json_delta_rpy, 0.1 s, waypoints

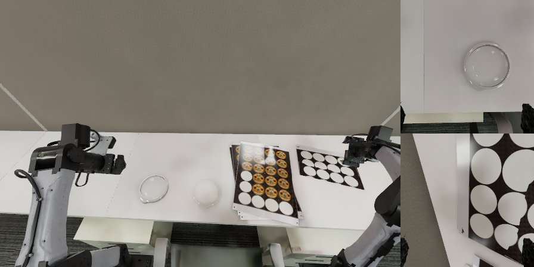R 486 -619 162, 57 -14 -81, -78 20 -59, 94. L 275 440 324, 48 -1 -88, -3 -100 0, 94. Camera -55 75 856, 69 5 -73, 4 -100 -2

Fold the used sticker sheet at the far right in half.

{"right": {"position": {"x": -21.7, "y": 6.2, "z": 27.7}, "rotation": {"roll": 0.0, "pitch": -1.1, "yaw": 1.3}}, "left": {"position": {"x": 0.0, "y": -0.1, "z": 0.0}}}
